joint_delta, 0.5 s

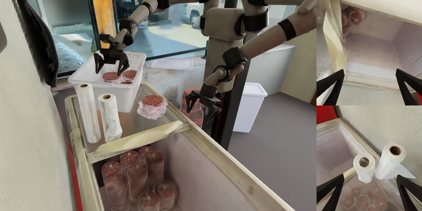R joints -84 25 -88 -68 85 10 -16, 647 1 283, 53 62 -58, 77 -64 2, 90. L joints -68 83 -93 -123 -63 -15 -38, 369 249 131, 33 0 -94, -24 97 -8, 89. Torso joints 698. Base. Camera 790 716 538, -40 -76 -51, -89 46 0

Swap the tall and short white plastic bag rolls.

R544462563604446519446499 L500500500500500500500501
